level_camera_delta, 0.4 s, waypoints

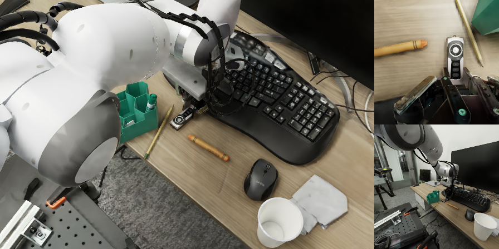R 9 857 574, -19 96 -20, -72 0 70, 28. Camera 873, 0 85 53, 100 0 0

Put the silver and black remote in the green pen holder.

R501479501500501500472
